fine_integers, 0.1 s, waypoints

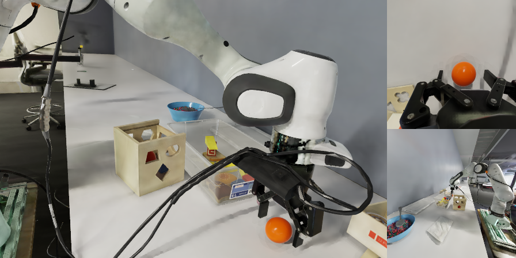R 581 -331 24, 0 0 -100, -9 100 0, 88. Camera 224 -638 390, 42 84 -34, 90 -43 5
58122,-33138,2376,-1419,31380,50,8760

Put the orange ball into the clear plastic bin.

57993,-33232,2433,-1425,31398,32,8760
